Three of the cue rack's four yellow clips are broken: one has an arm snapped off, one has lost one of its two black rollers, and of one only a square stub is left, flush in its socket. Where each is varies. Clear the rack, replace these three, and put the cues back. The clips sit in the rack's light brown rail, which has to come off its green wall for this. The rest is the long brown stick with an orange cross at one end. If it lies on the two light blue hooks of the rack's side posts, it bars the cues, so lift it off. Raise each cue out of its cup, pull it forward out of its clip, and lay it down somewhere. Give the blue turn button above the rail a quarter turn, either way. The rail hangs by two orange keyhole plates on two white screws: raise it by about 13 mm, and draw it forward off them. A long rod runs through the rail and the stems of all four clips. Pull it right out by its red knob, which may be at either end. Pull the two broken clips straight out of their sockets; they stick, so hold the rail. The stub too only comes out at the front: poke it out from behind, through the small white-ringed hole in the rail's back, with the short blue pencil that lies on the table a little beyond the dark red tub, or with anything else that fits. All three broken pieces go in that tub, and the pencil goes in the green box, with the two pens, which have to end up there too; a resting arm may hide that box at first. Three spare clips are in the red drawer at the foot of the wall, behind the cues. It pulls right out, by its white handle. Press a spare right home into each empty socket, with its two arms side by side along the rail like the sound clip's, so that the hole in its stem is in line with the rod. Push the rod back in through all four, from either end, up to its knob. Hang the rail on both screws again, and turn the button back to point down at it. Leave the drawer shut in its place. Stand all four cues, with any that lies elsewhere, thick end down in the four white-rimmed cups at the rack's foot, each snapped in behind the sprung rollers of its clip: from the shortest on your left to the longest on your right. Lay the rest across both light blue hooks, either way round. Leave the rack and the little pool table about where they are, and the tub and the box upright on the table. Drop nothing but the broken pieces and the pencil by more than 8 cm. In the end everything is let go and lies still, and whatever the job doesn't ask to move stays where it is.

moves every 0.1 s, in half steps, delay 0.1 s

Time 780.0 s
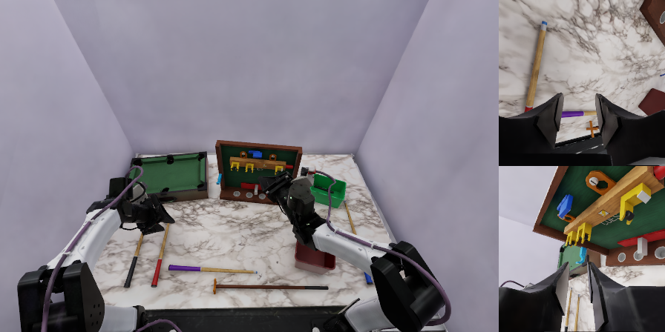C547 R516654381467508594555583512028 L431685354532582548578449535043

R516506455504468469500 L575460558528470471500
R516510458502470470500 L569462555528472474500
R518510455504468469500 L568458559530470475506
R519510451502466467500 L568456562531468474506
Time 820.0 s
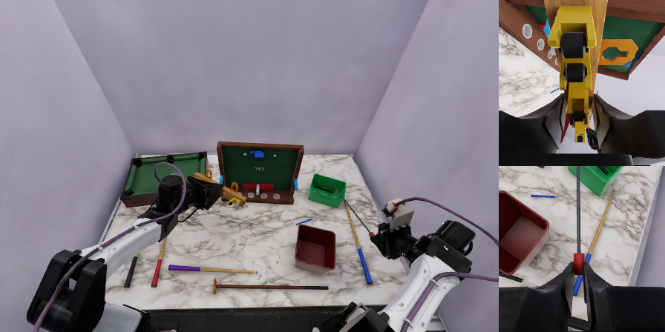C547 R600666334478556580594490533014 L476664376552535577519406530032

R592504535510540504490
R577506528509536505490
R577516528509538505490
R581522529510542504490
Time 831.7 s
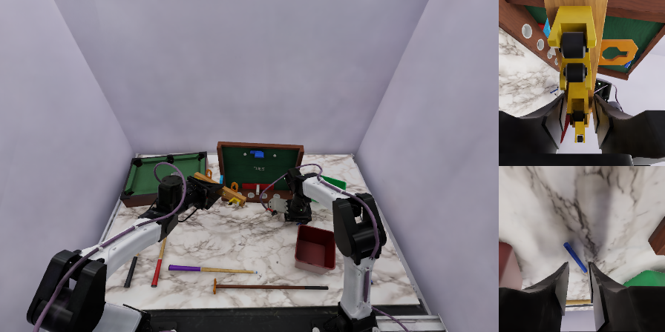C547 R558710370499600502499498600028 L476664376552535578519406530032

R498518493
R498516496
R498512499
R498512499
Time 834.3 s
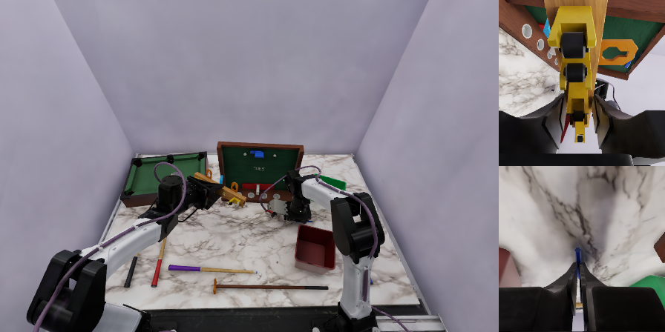C547 R558712369500600501499499600006 L476664376552535578519406530032

R511454457480500496495
R510440482494500500495
R506434508509500502495
R505426515516508506495
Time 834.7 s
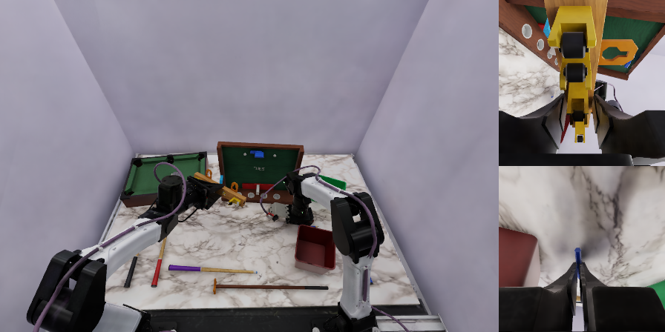C547 R560710362503599489499511599006 L476664376552535578519406530032

R508416518519516509495
R509412514522532511495
R508410512523542513495
R515414508521552513495
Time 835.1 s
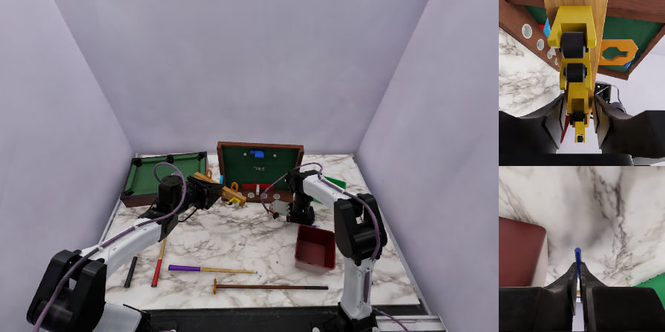C547 R560705361501599489505511599006 L476664376552535578519406530032

R517418505519554512495
R518416500516558512495
R520414496516558512495
R520412496516560512495
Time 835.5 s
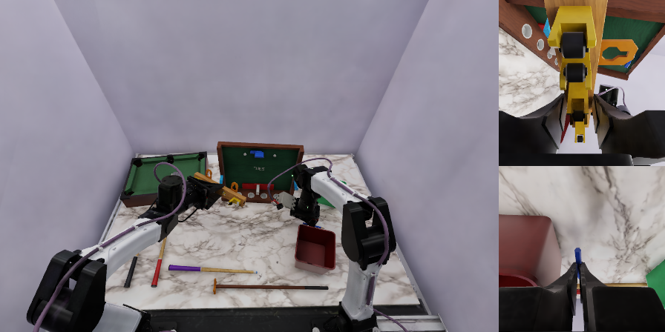C547 R562699359496600491529510595006 L476664376552535578519406530032

R521410497516558512495
R521412497516558512495 L514488496506484500490
R521414497516556512495 L527478494511470496490
R520418499516554512495 L547460483524468494490
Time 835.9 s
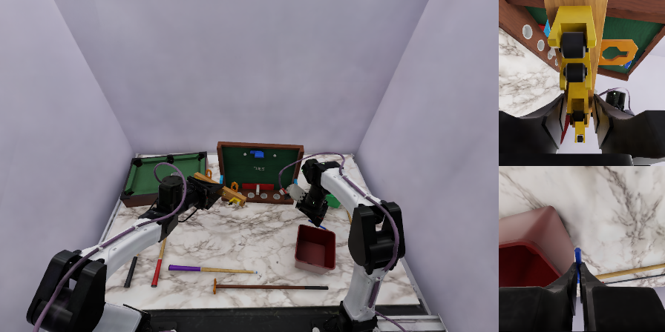C547 R565692356491599493553511584006 L477665376550535579519406530032

R518422500518550510495 L558442479533472489490
R514430505519542509495 L543438490536476489490
R512434505517538507495 L543448490533478489490
R512434508517538507495 L550458485531480492490
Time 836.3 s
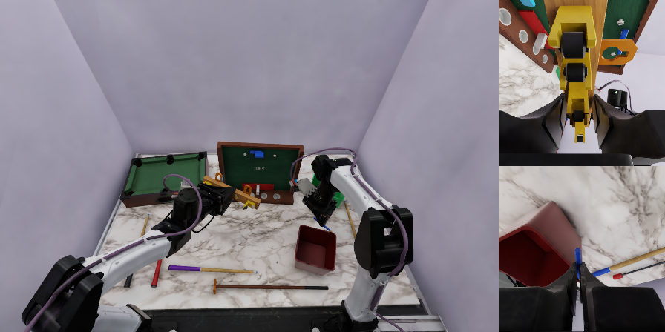C547 R567687354488599495570512570006 L488660370545525586515403520032

R514434512517538507495 L562468475528484493490
R516436512519538509495 L572484470522488496490
R515436510519538509495 L571502474517490499490
R514436512520538507495 L568516477513490503490
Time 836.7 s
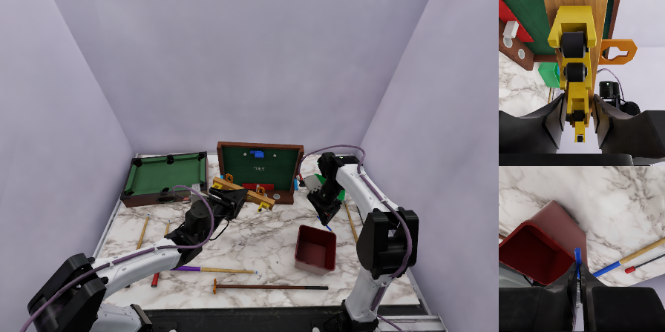C547 R568683353485599496581514557006 L499655364543511589510401507032

R509440514519530506495 L547516488510490506490
R508442515520528504495 L552512487510492506490
R509444514519530506495 L557508486512494508490
R512444513519534506495 L575508481513496506490
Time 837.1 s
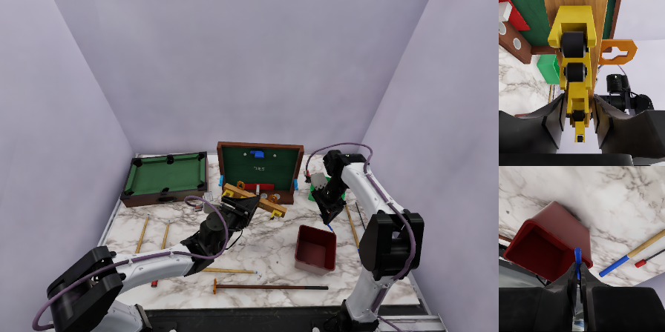C547 R569681353483599498588516545006 L508658360542509590512401504032

R514444515522528506495 L568502483512498505490
R512444516522528506495 L570494487512500505490
R511444518522530506495 L569492488513498506490
R511444518522532506495 L585496485513500506490
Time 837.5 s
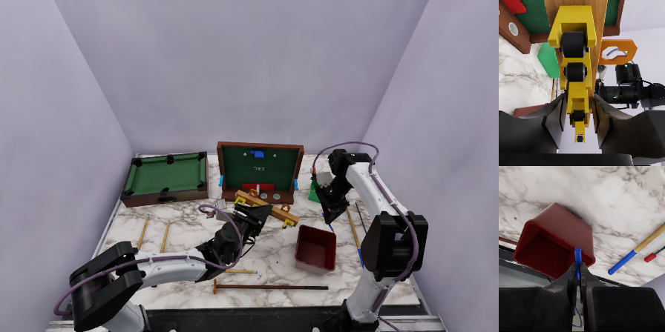C547 R570679353482598500593517532006 L518661355543508590516401501032

R511446518521528503495 L574502482510502506490
R511446518521526503495 L575512481509502511490
R513446519521526503495 L573512484509502511490
R514446520523528504495 L587512483511502512490
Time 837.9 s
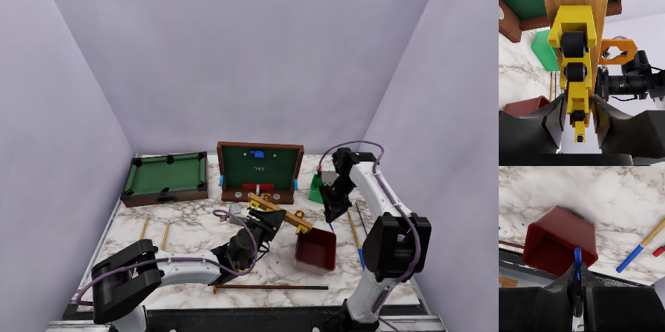C547 R570677353481598502596519520006 L529662351545506589518402497032

R515448519523524504495 L577512482508504509490
R514446518522530506495 L577520479508504512490
R511444521522536506495 L577522482506506511490
R510446519520534504495 L570520487506504511490
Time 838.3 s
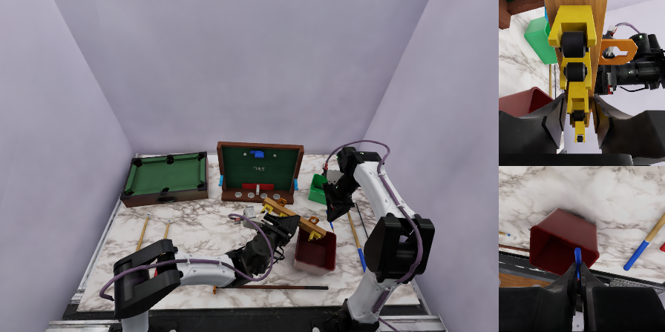C547 R571676354479598504598520508006 L540664348548505588522403493032

R511446521520538504495 L574526482506506511490
R513446519520538504495 L568528483505506512490
R513448519520534504495 L562524488506504511490
R513448519520534504495 L557526489505504510490
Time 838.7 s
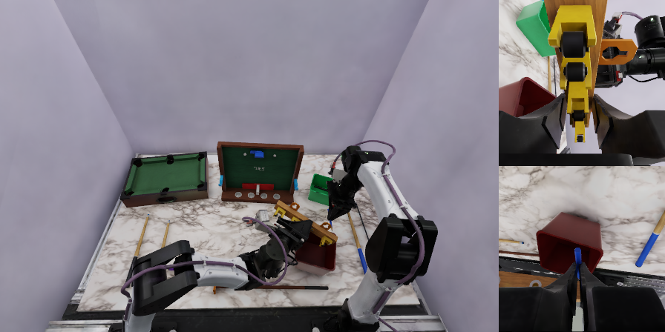C547 R572675354478597506597522492006 L549667345551504586524403491032

R511448518521532503495 L548528491504504511490
R511448518521530503495 L542526494505504510490
R511448518521526503495 L537524495505502510490
R511448518520534504495 L529518494502502507490
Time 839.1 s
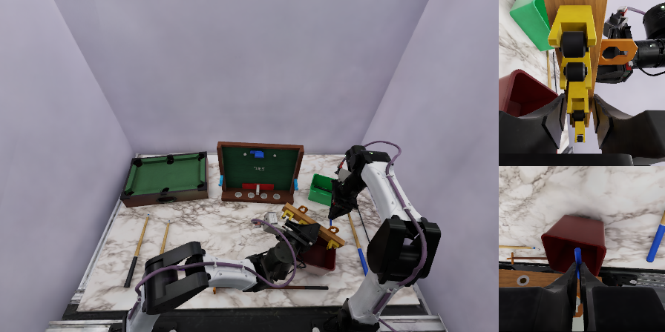C547 R572673355478597508595524478006 L555670344553504585526404489032

R510448516517544507495 L524512494
R511446515517548507495 L517508496
R512446513517550507495 L515508498
R516450509519538503495 L515508498
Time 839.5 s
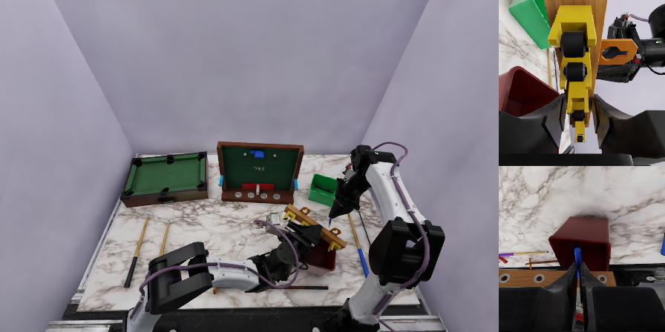C547 R573671355476597511588526461006 L556670343553504585526404488032

R519454506520526502495 L514510499
R519462503518516500495 L508514497
R516468503517510499495 L503516500
R513472503515506498495 L499512502
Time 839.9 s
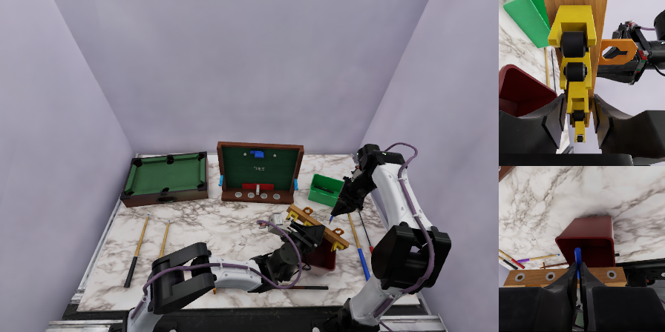C547 R574668355476596515582528450006 L558670343554504584526404488032

R510474504515504498495 L499506502
R510474504517502496495
R509474505517502496495
R510474504517502496495
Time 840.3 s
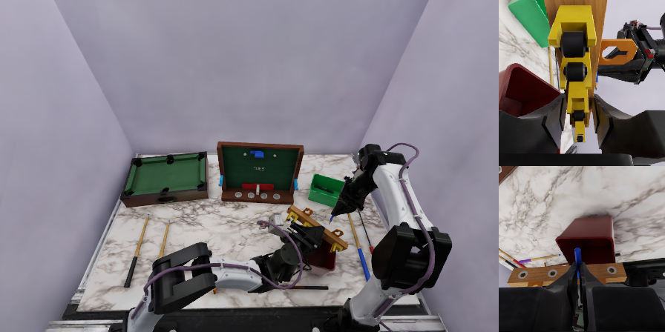C547 R574668355476596516582528449006 L558672343553505584528405488032

R510474504514502496495
R508482507511502496495
R505494510507500498495
R502502510
